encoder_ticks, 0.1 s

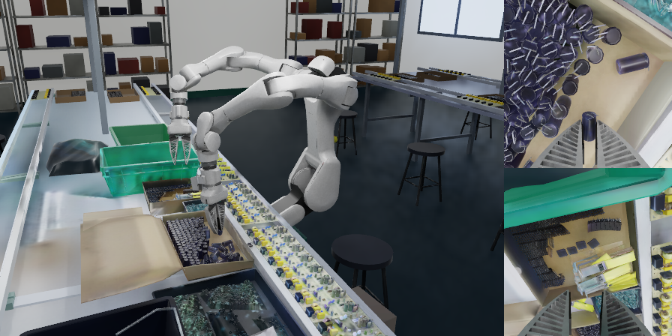R joints 29 -55 -121 -94 -124 35 -51, 566 -166 176, 11 42 -90, -97 25 0, 39. L joints -22 20 135 -78 -81 61 -31, 511 208 26, -7 12 -99, -87 -49 0, 15. Camera 912 1686 826, -32 -88 -34, -94 34 0
2380,1428,670,977,643,2449,1464,39,1799,2275,3580,1161,1131,2741,1700,15

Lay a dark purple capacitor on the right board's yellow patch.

2372,1375,671,938,651,2404,1480,41,1775,2278,3583,1149,1132,2748,1685,7
